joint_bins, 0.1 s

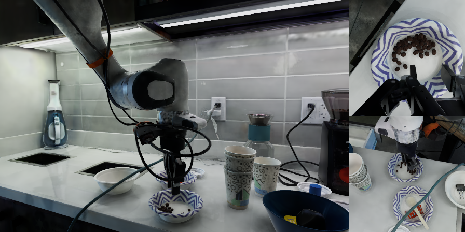R joints 6 10 2 -127 0 138 23, 542 76 71, 0 2 -100, 24 97 2, 41. Camera 261 -408 323, 51 86 -9, 86 -51 -1

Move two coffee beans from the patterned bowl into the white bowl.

128 128 128 128 128 128 128 116
